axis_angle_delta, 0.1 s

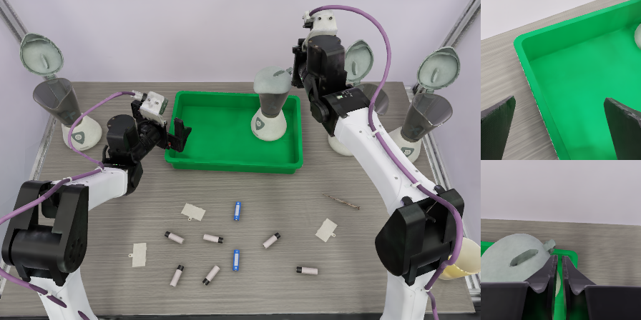R 595 -146 269, 95 5 -30, 5 -100 -1, 7. L 548 178 106, 86 -47 -20, -48 -88 1, 89. Camera -3 7 850, 50 -1 -86, -1 -100 1

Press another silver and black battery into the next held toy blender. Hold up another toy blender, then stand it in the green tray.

right position: -3.4 -0.5 -0.4; rotation: 0.40 0.73 -0.56 7.3; gripper: 2.8
left position: -0.4 4.7 2.0; rotation: -0.13 -0.36 0.92 9.9; gripper: 8.9
